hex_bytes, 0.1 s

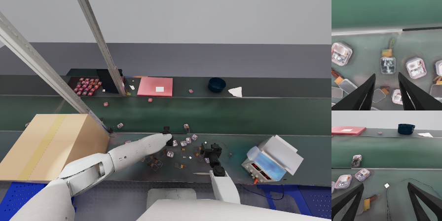R 315 852 285, 3 35 94, 100 -2 -3, 90. L 1 882 313, 1 98 20, 100 0 -6, 46. Base. Camera 922, 0 82 57, 100 0 0

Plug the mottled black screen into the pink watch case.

80080080080080080001F8027FD8078018007F97C8800800800
